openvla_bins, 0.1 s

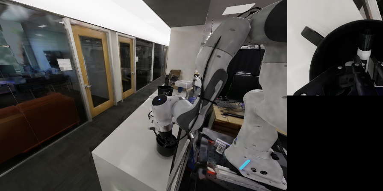R 151 296 615, 24 81 53, 55 34 -76, 16. Camera 567, 2 -92 -40

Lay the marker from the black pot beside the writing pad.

130 116 124 128 128 128 0
